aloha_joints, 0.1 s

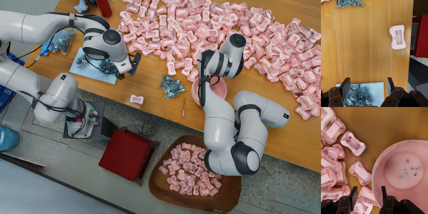R joints -24 -75 62 -165 61 102 84, 257 -306 174, 7 0 -100, -99 10 -7, 44. L joints 68 55 -121 -157 49 111 15, 212 199 185, 0 0 -100, -96 28 0, 69. Camera -248 -21 1293, 24 1 -97, 5 -100 0
[1.185, 0.955, -2.112, -2.732, 0.858, 1.935, 0.265, 0.77, -0.415, -1.306, 1.075, -2.885, 1.061, 1.775, 1.467, 0.49]

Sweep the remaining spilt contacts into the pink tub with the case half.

[1.184, 0.960, -2.110, -2.732, 0.859, 1.933, 0.265, 0.76, -0.423, -1.327, 1.079, -2.876, 1.050, 1.759, 1.482, 0.50]
